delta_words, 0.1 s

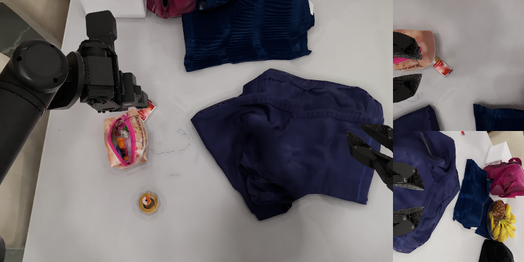R 322 789 263, -38 58 72, 89 1 46, 29. L -138 837 338, 9 98 19, 99 -11 9, 23. Camera 958, 0 95 32, 100 0 0

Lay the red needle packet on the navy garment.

R right 0 tipaway 0 open 1 L right 11 down 8 away 26 tipaway 7 cw 15 tipleft 2 open 1
